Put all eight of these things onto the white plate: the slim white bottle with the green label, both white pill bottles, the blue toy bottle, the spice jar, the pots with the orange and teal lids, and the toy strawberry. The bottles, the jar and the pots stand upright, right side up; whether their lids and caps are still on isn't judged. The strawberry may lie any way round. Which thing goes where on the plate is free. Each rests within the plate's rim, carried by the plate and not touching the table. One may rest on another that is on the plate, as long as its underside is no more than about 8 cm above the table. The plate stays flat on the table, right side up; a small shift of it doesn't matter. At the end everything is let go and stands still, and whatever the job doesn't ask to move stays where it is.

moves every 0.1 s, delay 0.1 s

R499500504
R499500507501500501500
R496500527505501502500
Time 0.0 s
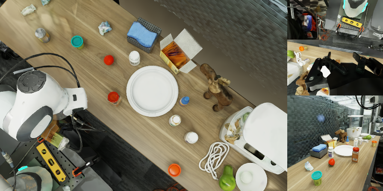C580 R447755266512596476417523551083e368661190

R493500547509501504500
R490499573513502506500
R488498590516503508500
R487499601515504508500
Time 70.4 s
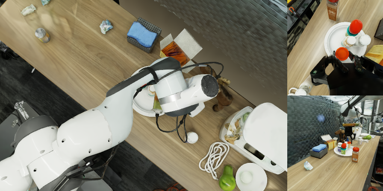C580 R522790295465594505515501599051e443689241

hold
R501504501
R501507501
R501510501
R502513500
R503512500
R505512501
R506510502
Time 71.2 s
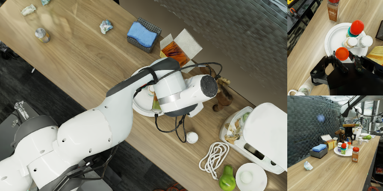C580 R521792295464593504515501599051e443689241

R507509502
R507511503
R507512503
R506512502
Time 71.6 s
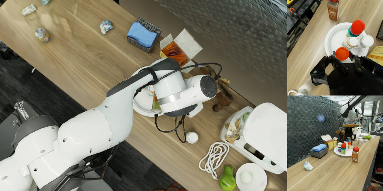C580 R521793295464593504515502599051e444689242

R506510502
R506508502501500498516
R506506502501500498516
R505505502501499498516
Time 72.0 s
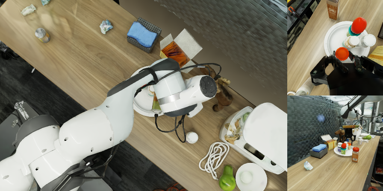C580 R522794295465594504515502599056e444689242

R505504502501499499510
R504501501
R503497501
R504481500
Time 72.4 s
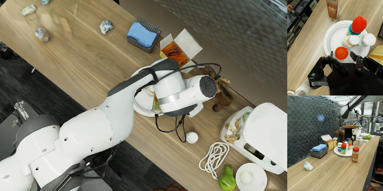C580 R522794295465594504515501599067e444689242

R505465498501500499500
R511452488500500497500
R514443477499500495500
R524452457498500492500
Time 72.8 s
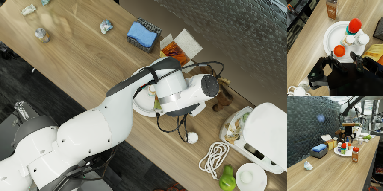C580 R525786295469595506515498599067e443687240

R532465442496500489500
R537481430496500487500
R541493426496500485500
R540499427496499485500
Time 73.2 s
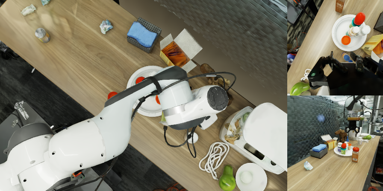C580 R538778279482598505516498599067e441682235

R538499429496499485500
R530497441496499487500
R524496452496499489500
R512499469497499492500
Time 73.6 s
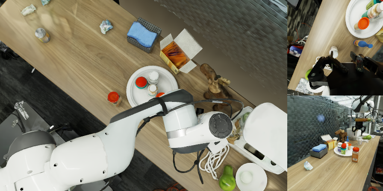C580 R551779260496600502516499599067e441680230

R505503481498498495500
R499506490498498498500
R497507493
R497503494
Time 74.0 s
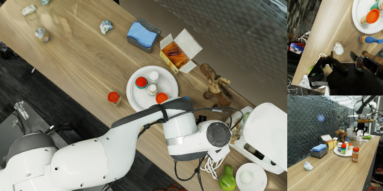C580 R552781257499600501516499599067e441680229

R499501495
R499499495
R500498495
R500498495
R500498496
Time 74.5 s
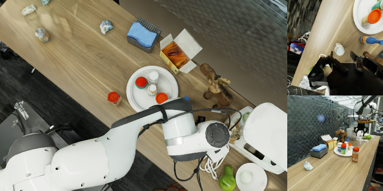C580 R552782256499600501515499599067e441680229

R499498496
R499498497
R498498498
R498498499
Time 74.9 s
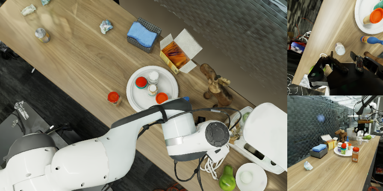C580 R552782255499600500514501599067e441679229

R498498500
R499498500
hold
hold
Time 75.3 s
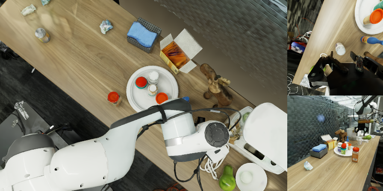C580 R552781255499600500514500599067e440679229

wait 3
R500506501
R500511501
R500517501
R501520501
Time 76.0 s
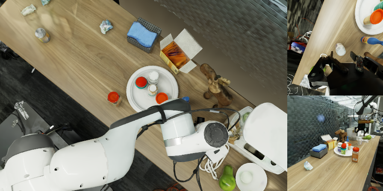C580 R551782255499600500514500599067e440679229

R503517501
R504512502
R505508502500500499492
R506506502500501499492
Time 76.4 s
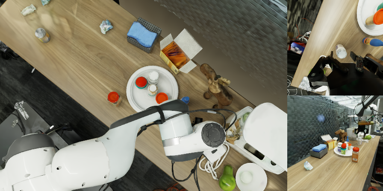C580 R550785255499600500514501599064e440679229

R505506501500501500490
R505505501500501500495
R505505501500501500492
R505504501500501500495
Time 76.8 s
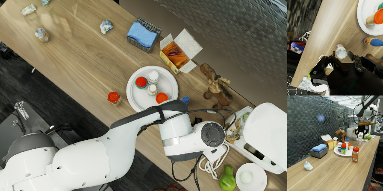C580 R551786255500600499514501599053e441679229

R504503502500501500460
R504501502501501500460
R504499502501501500460
R503499501501501500461
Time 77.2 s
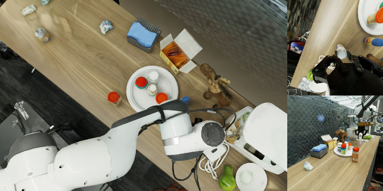C580 R551787255500600499514501599039e441680230

R501499501501501500461
R500499501501500500461
R499496501
R499493501
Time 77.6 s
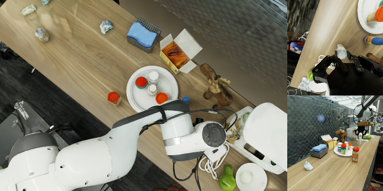C580 R552787255500600500515500599039e442681230

R498479501
R497464501
R491441509
R485422516
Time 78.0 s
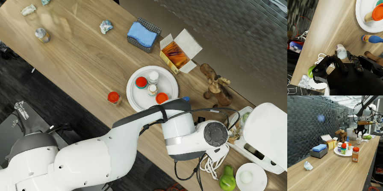C580 R554781257501600501515499599039e440679229

R476414534
R468413550
R462432565497500501490
R459451573496500501490
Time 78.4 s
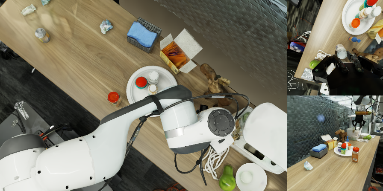C580 R549757271501600504515496599039e435676230

R460474575496500501490
R462489574495500501490
R466501567495500501490
R471508562495500501490
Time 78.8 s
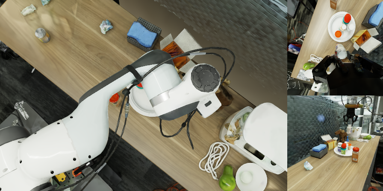C580 R537750296500600504515496599039e432675235

R480521547496500500490
R487532534496500500490
R495545516496500499490
R501554506497500498490
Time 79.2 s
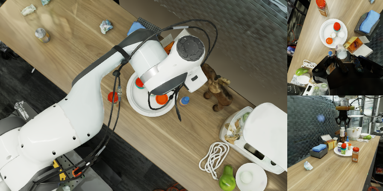C580 R530757310498600502515498599039e432678241

R497559498497500498490
R489562494497500499490
R481553492
R477544492
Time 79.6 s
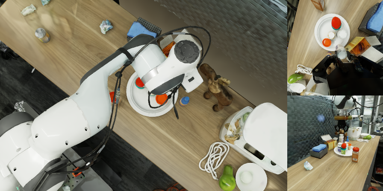C580 R530776311498600501516499599039e434682244

R480527493
R484514494
R488504494
R490499494
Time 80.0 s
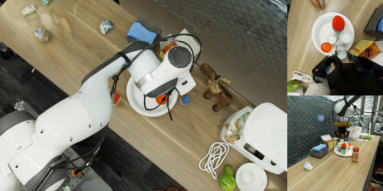C580 R528784310498600501516500599039e434682245

R491497494
R491496494
R491496494
R491496494
R491496494
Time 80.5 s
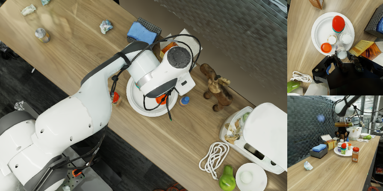C580 R527784310499600501516499599039e433681244

R492498494
R495499495
R498501496
R501501498
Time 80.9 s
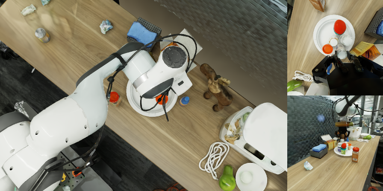C580 R525783309499600500515500599039e432679243

R503502499
R503501501
R502501502
R502501502
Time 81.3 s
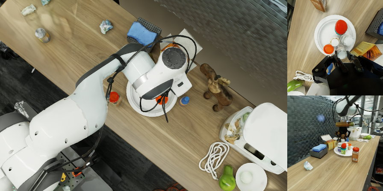C580 R525783308499600500515500599039e431679243

R502501502
R502501502
R502501501
R502501501
R502501501
R502504502
R502506502
R502510502
R501512502
R501512502
R500510501
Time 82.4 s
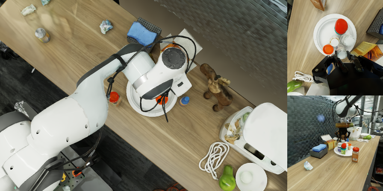C580 R525785309500600499515501599039e432680244

R500507501
R499504501
R499502501501500500520
R499501501501500500520
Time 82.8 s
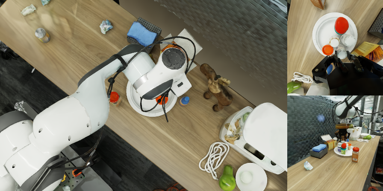C580 R525787309500600499515501599039e432681244

R499501501501500500520
R498501500501500500514
R498497500500500500506
R498493500
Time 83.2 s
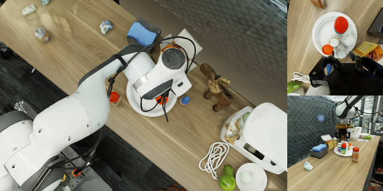C580 R526787309500600500515500599059e432680244

R499475499500499501500
R500457498500497501500
R510445488500485501500
R520440477499473501500
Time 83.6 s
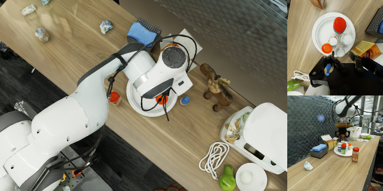C580 R527780310501600500512499599059e432680243

R536454462499457501491
R549471452499445502491
R548487454499446502490
R544497461499451503500
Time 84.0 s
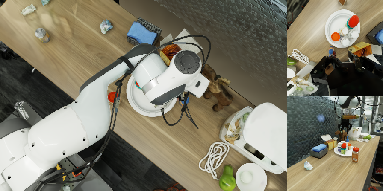C580 R538768298502600501467500595049e434679239

R530506478499466502500
R518511492499479502500
R508515501498488502500
R503516504499493502500
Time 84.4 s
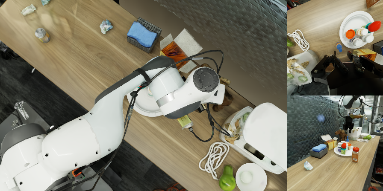C580 R545771292501600501444500583046e439681236

R503511503499496501500
R505505501500497501500
R506500500
R506497500
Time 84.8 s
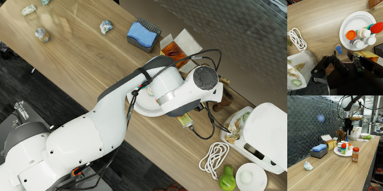C580 R544774292500600500442500582046e440683237

R506497500
R506498500
R505499499
R503500499
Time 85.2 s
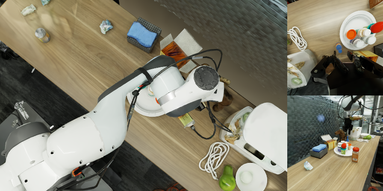C580 R545773293500600500441500581046e441683237

hold
hold
R498500500
R498499500
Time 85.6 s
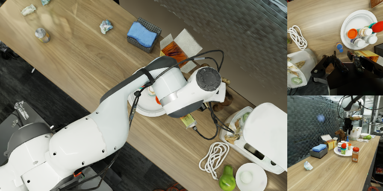C580 R546774292500600500441500580046e442684237

R498499500
hold
hold
hold
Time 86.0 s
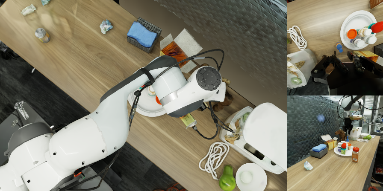C580 R546774292500600500440500580046e442684237

R499507500
R499515500
R499522500
R500527500
R501521501500500499495
R501514501501500498495
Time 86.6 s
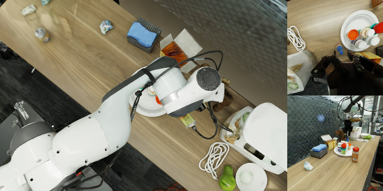C580 R546779292498600499440499580045e443686237

R501507501501500498491
R501502501501500497495
R501501501501500497491
R500502501501500498495
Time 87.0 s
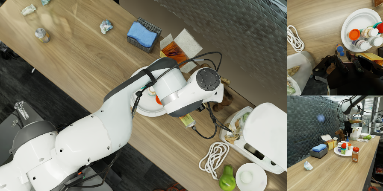C580 R546781292499600499440500580035e444687238

R499502500501500498492
R497501499
R497499499500500500470
R496498499500500500473
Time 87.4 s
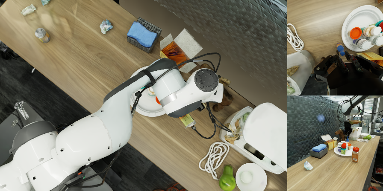C580 R547782293500600500440500580025e444686238

R497496499500500500477
R498497499500500500484
R499498500500500500486
R500499500500500500486
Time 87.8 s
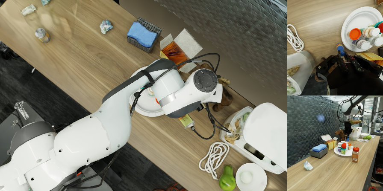C580 R546781292500600500440500580015e443685237

R500497500500500500486
R501493500
R499473500
R497454500
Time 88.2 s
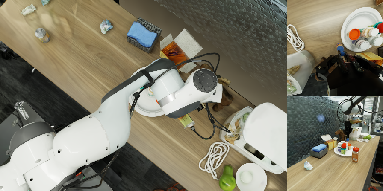C580 R546780293500600500440500580015e442684237

R480432501499494501490
R465417502499490501490
R440423503499482501490
R419436503499476502490
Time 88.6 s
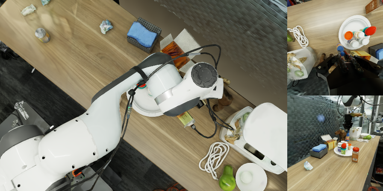C580 R542762294502600501436500577015e436678234

R403463501498471502490
R395483498498469502490
R405500495498472501490
R419509494499476500490
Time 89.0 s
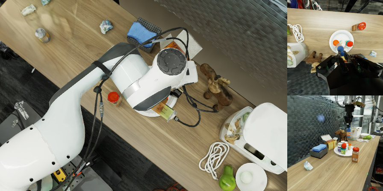C580 R512749298499600500415499553015e418665227

R448525492500484499490
R470537493500490499490
R490552495501495499490
R500562499
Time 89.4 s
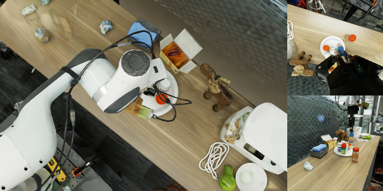C580 R497757296500600499409500541015e409661222

R507560507
R511556513
R513539514
R512525513
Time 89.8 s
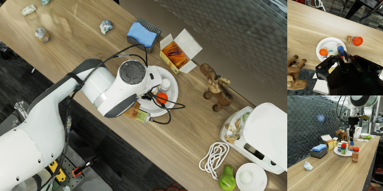C580 R497774296500600500408500540015e412662224

R511512511
R510503509
R510499508
R510499508
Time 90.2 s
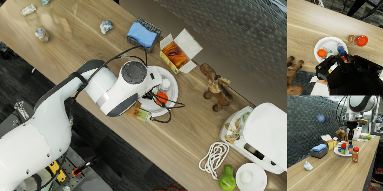C580 R497777297500600500408500540015e414663226

R510499507
R510499507
R509499507
R508501506
R506502504
R503502502
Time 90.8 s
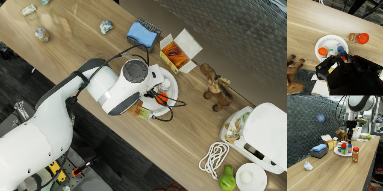C580 R499777299501600501408500540015e415664227

hold
hold
R498499498
R498498497
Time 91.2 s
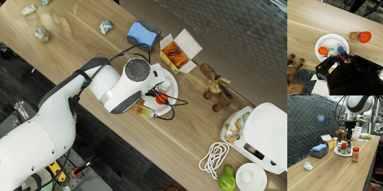C580 R500778300500600500408500540015e416664228

R498498497
R498498497
R498498497
R498498497
R498498498
R499498498
R499498498
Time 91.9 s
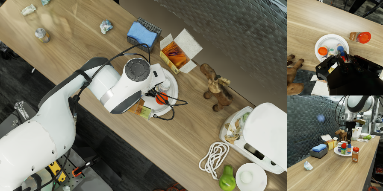C580 R500778299500600500408500540015e416664227

R499498498
R499499499
hold
hold
hold
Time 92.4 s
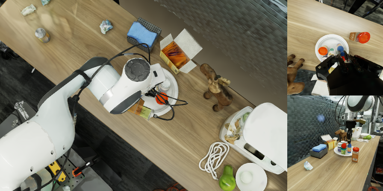C580 R500777299500600500408500540015e416664227

hold
R502504500
R504506501
R506509502
R507512503
R507514504
R507515505
R507512505
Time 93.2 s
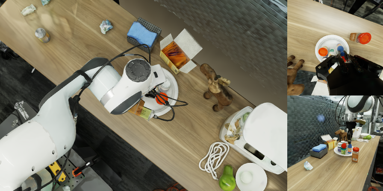C580 R500779299499600499408500540015e416664228

R508510506
R508507506501500499522
R508506507501500499522
R508505507501500499522
